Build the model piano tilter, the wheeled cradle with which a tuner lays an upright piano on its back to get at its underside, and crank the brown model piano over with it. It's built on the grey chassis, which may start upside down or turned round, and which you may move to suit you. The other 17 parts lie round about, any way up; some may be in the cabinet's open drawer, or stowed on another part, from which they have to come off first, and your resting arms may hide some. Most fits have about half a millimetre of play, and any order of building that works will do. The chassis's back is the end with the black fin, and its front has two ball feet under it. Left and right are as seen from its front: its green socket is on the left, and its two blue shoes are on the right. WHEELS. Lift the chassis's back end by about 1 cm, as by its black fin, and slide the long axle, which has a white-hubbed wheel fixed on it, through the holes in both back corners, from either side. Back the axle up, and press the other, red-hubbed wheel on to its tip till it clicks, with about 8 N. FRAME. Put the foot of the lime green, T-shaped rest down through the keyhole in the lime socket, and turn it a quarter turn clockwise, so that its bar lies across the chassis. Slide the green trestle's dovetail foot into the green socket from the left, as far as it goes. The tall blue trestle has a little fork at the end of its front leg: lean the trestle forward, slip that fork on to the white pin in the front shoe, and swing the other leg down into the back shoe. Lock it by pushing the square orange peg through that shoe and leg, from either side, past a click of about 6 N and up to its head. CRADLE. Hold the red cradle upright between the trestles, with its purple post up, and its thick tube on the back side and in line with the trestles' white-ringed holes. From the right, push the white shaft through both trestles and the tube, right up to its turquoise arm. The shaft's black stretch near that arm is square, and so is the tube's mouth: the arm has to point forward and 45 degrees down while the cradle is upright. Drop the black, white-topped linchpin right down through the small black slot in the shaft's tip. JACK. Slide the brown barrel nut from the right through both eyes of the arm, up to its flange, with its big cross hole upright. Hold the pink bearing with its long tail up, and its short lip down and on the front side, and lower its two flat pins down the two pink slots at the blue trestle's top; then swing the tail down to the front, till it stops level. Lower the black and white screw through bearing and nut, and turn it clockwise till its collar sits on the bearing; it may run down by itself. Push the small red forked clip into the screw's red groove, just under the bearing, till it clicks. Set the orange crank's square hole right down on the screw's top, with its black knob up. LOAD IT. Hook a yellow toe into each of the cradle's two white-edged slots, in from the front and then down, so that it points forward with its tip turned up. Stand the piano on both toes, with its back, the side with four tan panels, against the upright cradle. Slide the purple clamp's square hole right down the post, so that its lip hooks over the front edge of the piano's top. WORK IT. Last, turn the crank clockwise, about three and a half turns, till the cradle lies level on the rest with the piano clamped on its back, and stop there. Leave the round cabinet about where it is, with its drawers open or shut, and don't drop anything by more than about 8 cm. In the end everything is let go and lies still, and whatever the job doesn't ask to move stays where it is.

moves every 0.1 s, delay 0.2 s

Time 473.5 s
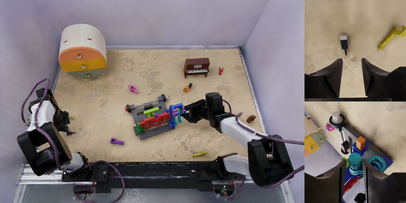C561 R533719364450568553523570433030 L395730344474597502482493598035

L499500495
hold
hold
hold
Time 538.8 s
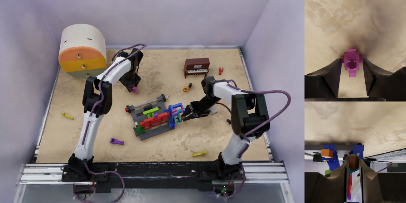C561 R536728357451585482535500406017 L471740408481596521565496576039

hold
hold
hold
hold
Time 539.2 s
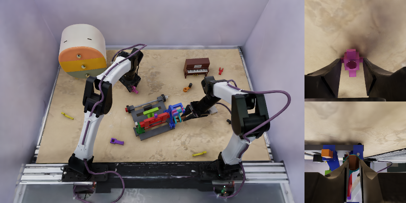C561 R536728357451585482535500406017 L471739408481596520565496576039

hold
hold
hold
R502493501 L500493500
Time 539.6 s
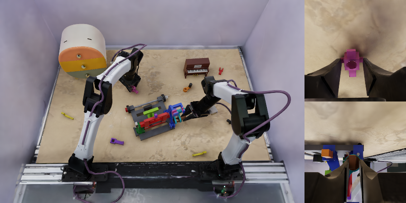C561 R536728357451586482535500406017 L471739408481596520564496576039

R504486502 L500486500
R507475502 L501476499
R509465501 L501468498501501500490
R510458498500501500500 L504463491506501501490
R511455495500503500500 L506462484510501501490
R518454491504512501521 L511451473522500500490
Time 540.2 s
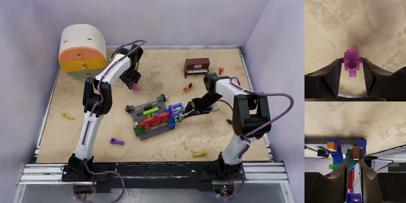C561 R538723360451586484534502406017 L472733409482596522564494577039

R524453487506521502521 L521433472535500498490
R528450481513528503516 L529420474548499493490
R526450478517531503500 L534414481555497488490
R508455478525519499500 L532419484556494483490
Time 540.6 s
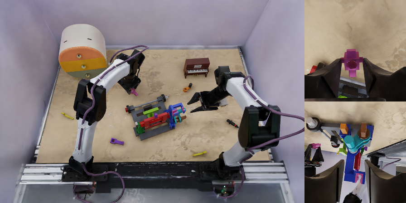C561 R544707363449586502521515403037 L473725396480593531566489575039

R492459484532508494500 L529423485554492479490
R476468490535497491500 L528425484551491474490
R468476494537492489500 L528422481548491470490
R463478502539492494500 L527419478545490465490
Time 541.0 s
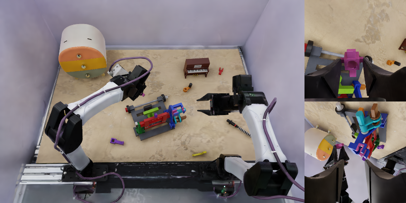C561 R548688356452579538505546411038 L483704384492571570562449559039

R460475508542493499500 L526417476542490461490
R454469515544496509500 L521423477536490460490
R449462519545497517500 L516430478530490460490
R450460522540500523500 L509441484523491466490
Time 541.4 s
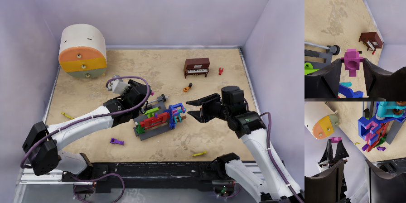C561 R534680349447562558519576437038 L493686374506541591542416535039

R454456523536501527500 L504451486518492470490
R464455521530503527500 L498465493513493479490
R472458518525504525500 L495477496509494486490
R484468513517504519500 L494484498506496491490
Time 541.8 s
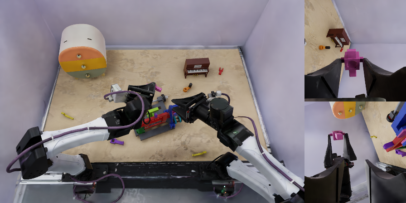C561 R519673350434529569508594468038 L498672368511520597515403518039

R493476509511504513500 L494489498504497494490
R500481505508504509500 L495492497503498495490
R500490503505503505500 L496493497503499496490
R500497502502503503500 L496493497503499496490
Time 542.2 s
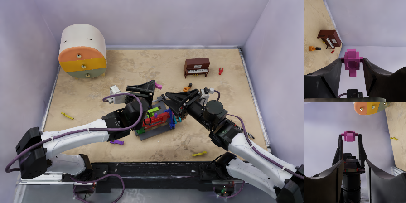C561 R513666353431509572493598481038 L498669368509516598508401515039

R500501502 L498495498502499497490
R499504502 L499497499
R500505502
R499504501
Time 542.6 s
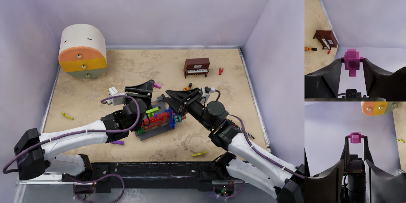C561 R513663353433504574489598485038 L496667367508513599504401512039

R499503500 L501502500
L501502500
L501502500
L501502500
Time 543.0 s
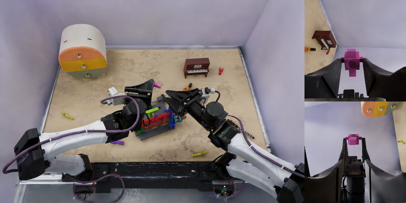C561 R513664354434504575489598485038 L496667367508512599503401512039

L501502500
L501502500
L501502500
L501502500
L501502500
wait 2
L501502500
hold
R498500505500500498500
R497499510500501497500
R492498516500501497500
R490491518
R490483518504501499500
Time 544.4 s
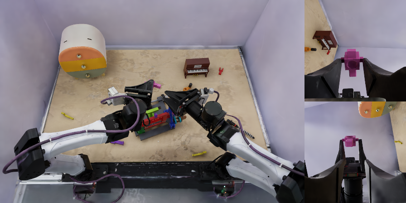C561 R512668355434509574492598481038 L496667367507513599504401512039

R492479515506500501500
R494477513507500502500
R495477512507500502500
R496478512506501502500
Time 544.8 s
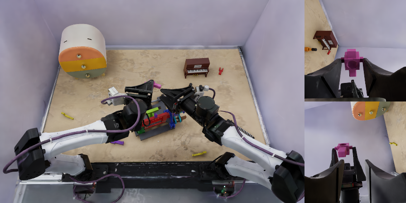C561 R508670359434512574494598479038 L496667367507513599504401512039

R498478510506501503500
R498478510506501503500
R497478511506501503500 L502500499
R498478511506501503500 L503500499
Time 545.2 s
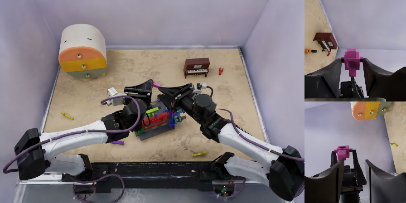C561 R507670361434512574495598479038 L496667368505512599504401512039

R499478510506501503500 L504500498500503500490
R501479508506502503500 L506500497500504500490
R502479507506502502500 L507500497500504500490
R502479507506502502500 L507500497500504500490
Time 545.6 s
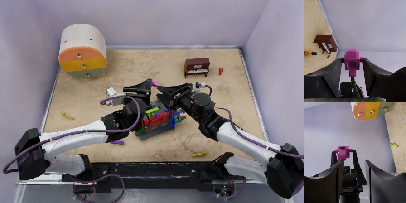C561 R505670362433512573495598479038 L494667368503512599504401512039

R502479508506502502500 L506500497500504500490
R502479507506502502500 L506500497500504500490
R502479507506502502500 L507500497500504500490
R502480507506502503500 L506500497500504500490
R502481507505502503500 L506501497499504500490
R502480507505502503463 L506501497499504500490
